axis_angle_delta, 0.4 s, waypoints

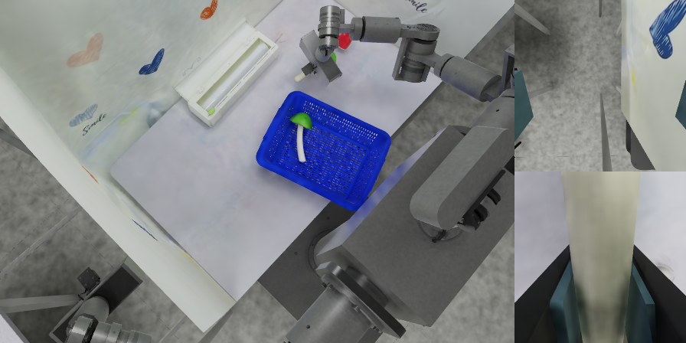R 470 -342 81, 20 -25 -95, 95 -19 25, 18. L 341 473 430, 30 -1 -95, -1 -100 1, 82. Camera 142 271 1234, 18 -19 -96, -72 -69 0

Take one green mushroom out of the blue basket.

right position: 0.0 -2.3 -4.8; rotation: 0.45 0.86 -0.24 3.1; gripper: 3.1
left position: 0.0 0.0 0.0
